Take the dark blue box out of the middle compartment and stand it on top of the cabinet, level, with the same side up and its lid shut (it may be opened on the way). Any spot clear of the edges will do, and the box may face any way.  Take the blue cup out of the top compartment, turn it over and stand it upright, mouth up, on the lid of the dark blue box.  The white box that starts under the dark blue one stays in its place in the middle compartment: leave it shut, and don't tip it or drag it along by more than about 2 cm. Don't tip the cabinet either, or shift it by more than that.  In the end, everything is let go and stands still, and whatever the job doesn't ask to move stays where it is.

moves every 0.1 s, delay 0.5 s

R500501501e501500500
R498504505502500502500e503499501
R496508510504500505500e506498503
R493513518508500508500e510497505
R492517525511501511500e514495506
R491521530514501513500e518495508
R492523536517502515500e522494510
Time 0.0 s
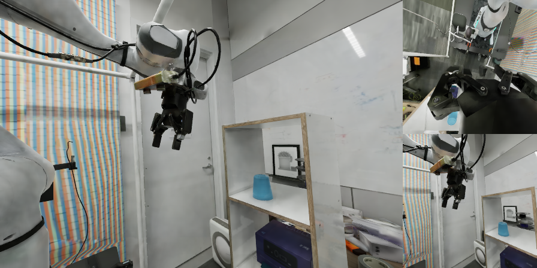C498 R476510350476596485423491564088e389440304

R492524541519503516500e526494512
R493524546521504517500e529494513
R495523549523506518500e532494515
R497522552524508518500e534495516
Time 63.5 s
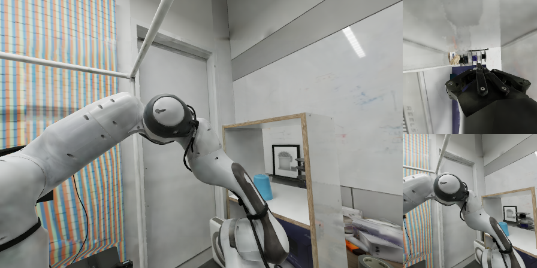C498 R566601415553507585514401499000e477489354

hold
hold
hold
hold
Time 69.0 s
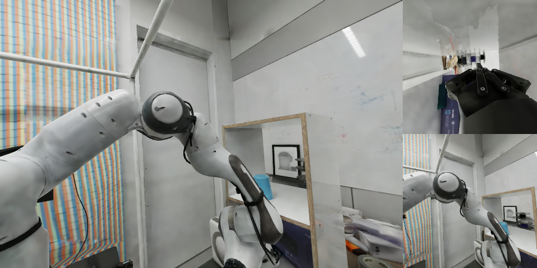C498 R568595423554507584514401499000e475486355

R511503495501501502500
R511501495501502502500
R511498495501502502500
R511495494501502502500
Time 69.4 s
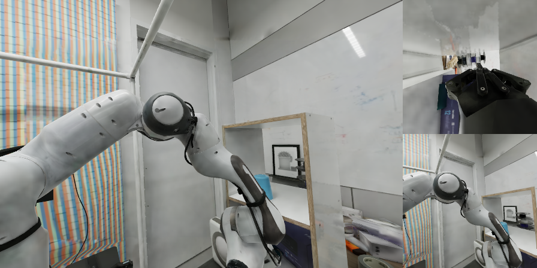C498 R569595423553507584514401500000e475487354

R512493494501502502500
R512490494501502502500
R512487494501502502500
R511485493501503502500
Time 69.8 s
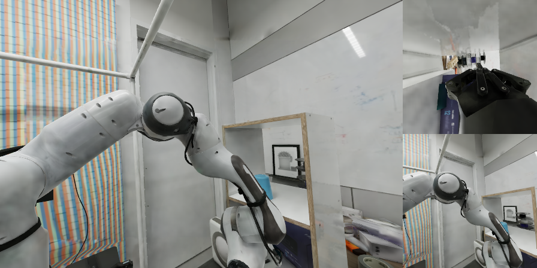C498 R569595423553507585514401500000e476487354

R511483492501503502500
R510483492501503502500
R509483491501503503500
R509484490501503503500
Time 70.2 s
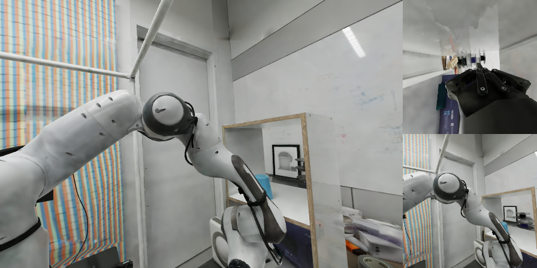C498 R569595424552507585514401500000e476487354

R508485489501503503500
R507487489501504502500
R506488488500504502500
R506490488500504503500
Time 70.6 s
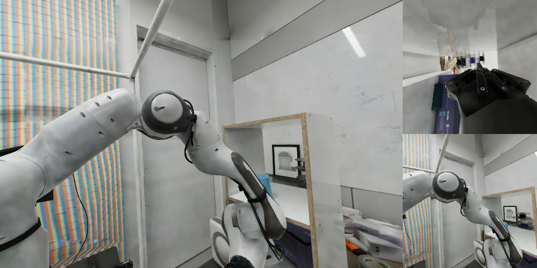C498 R570592424552507585514401499000e475485354

R506491488500504503500
R506492488500504502500
R505493488501503502500
R505494488501503502500
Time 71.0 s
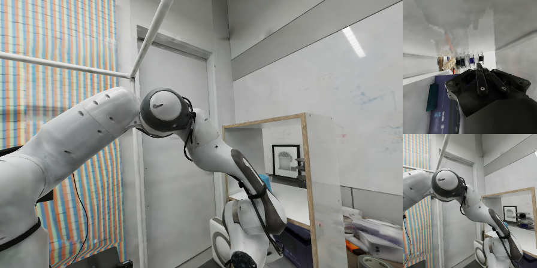C498 R570590425551506586514401499000e475484354

R505494488501503502500
R505494488501503502500
R506495489500503502500
R506495489500503502500
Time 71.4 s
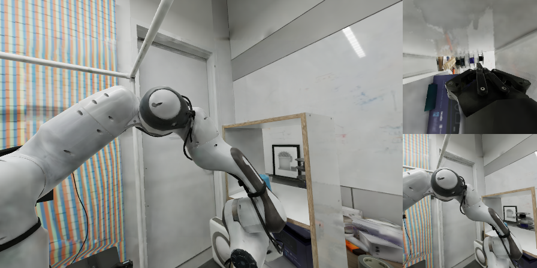C498 R570589425552507585514401499000e474483353

R506495490500503502500
R506495490500503502500
R506496490500503501500
R506496490500503501500
R506496490500503501500
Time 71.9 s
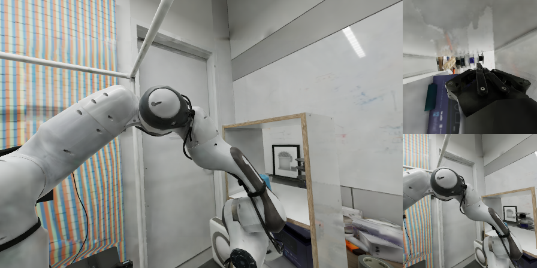C498 R570589424552507585515401499000e474483353

R504498495500503501500
R501501501500503501500
R498501503500503501500
R495501504501503501500
R491501498
R486501491
R482500483
R479497477
R479493477501501498516
R479492479501500498516
R486491485498505496513
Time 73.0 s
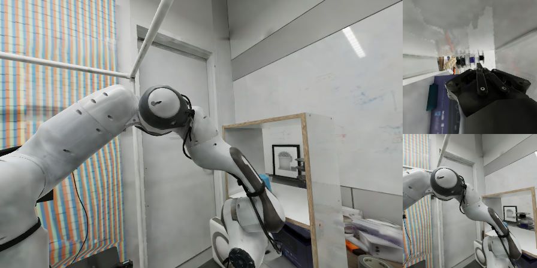C498 R569590424553508585516401499000e474482353

R492491491496510494500
R498490494495514494500
R500493496494515495500
R501495497495513496500e494488497
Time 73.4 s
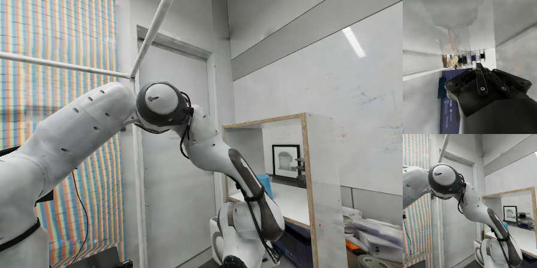C498 R566591418554509583518402499008e474481351

R501496496496511497500e497491493
R502496494497509498500
R504497491498508499500
R504497491498508499500
